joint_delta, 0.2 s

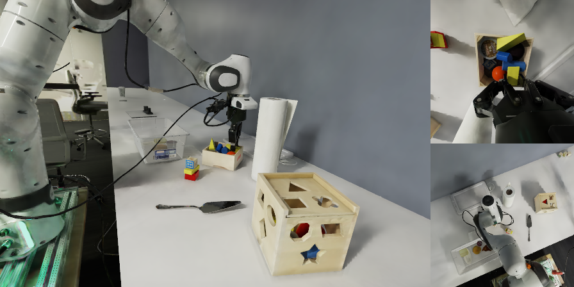R joints 19 26 -15 -101 11 129 43, 662 75 67, 4 4 -100, 69 72 6, 39. Camera 210 -636 350, 43 85 -31, 90 -44 5

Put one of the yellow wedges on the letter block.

R500500500500500499500496
